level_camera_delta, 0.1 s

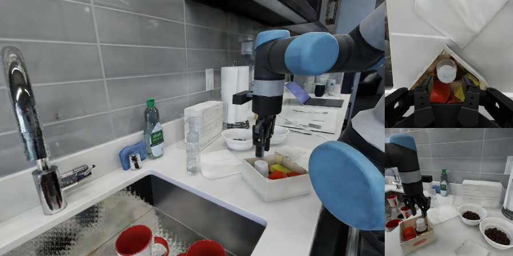R 193 237 523, 0 100 1, 58 -1 82, 46. Camera 343, -1 31 95, 100 3 0

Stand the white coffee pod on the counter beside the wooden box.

R501512498499496500500
